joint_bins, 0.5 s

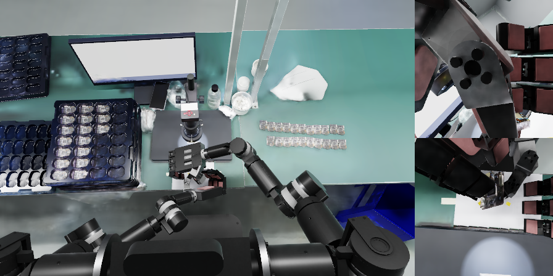R joints 143 -100 -137 -24 98 61 -91, 381 -7 83, -79 30 -54, 61 45 -65, 74, tips -31 89 162, -12 167 191, -17 191 168, -15 210 139. L joints 61 108 148 50 146 32 141, 429 -60 68, 64 20 -74, -37 93 -7, 0, tips -14 -101 156, -23 -89 112, -29 -107 89, -29 -126 65. Camera 60 -48 1466, 34 -2 -94, -4 -100 1

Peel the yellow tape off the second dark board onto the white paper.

126 129 128 128 128 128 126 162 128 128 128 128 128 128 128 128 128 128 128 128 128 128 128 128 128 128 128 0 128 128 128 128 128 128 128 128 128 128 128 128
